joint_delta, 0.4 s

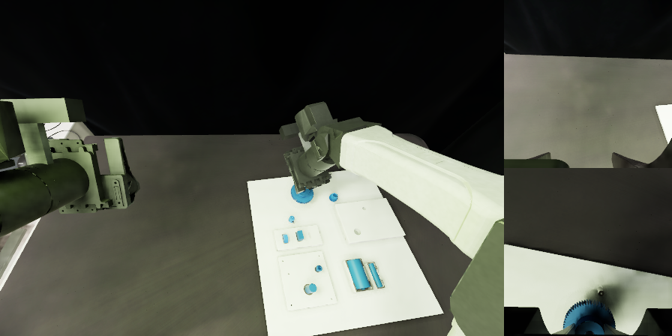R joints 15 116 89 -44 0 0, 407 -139 59, 32 9 -94, 26 -96 0, 30. L joints -1 72 71 -42 0 0, 333 245 234, 74 -1 -67, -1 -100 0, 72. Camera 142 13 564, 56 -3 -83, -5 -100 0

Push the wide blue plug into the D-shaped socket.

R503512501499503501470
